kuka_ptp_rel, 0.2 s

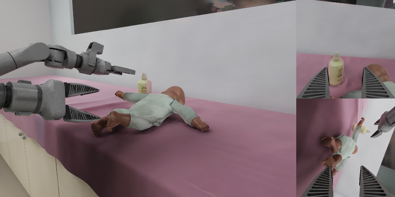R joints -91 -18 -46 -121 -126 -42 20, 377 -40 124, 97 4 -24, 21 35 91, 76. L joints 52 1 0 -110 -6 33 -2, 709 198 187, 97 -8 -24, -7 -99 8, 93. Camera 17 -610 275, 71 68 -20, 69 -72 0

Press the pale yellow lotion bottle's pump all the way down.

R: PTP_REL {A1 -2.20, A2 -1.95, A3 0.23, A4 -6.47, A5 7.19, A6 -0.28, A7 -1.26}
R: GRIP(78.0)
L: PTP_REL {A1 -9.84, A2 -0.33, A3 0.63, A4 5.19, A5 1.87, A6 8.98, A7 3.33}
L: GRIP(94.6)
